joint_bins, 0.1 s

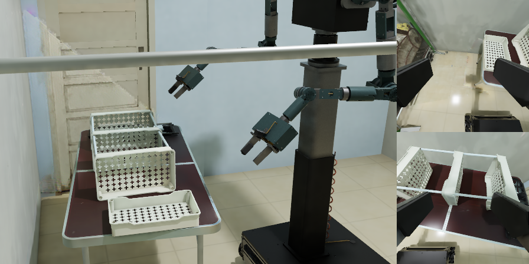R joints -100 76 99 -102 20 46 -9, 603 -422 343, 75 -2 -67, 1 -100 3, 80. L joints -80 -89 102 -103 14 46 -19, 599 415 341, 74 1 -68, 3 -100 2, 80. Torso joints 392. Base. Camera 1266 1690 945, -33 -88 -34, -94 35 0

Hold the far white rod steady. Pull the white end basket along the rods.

128 128 128 128 128 128 128 255 128 128 128 128 128 128 128 255 128 131 127 128
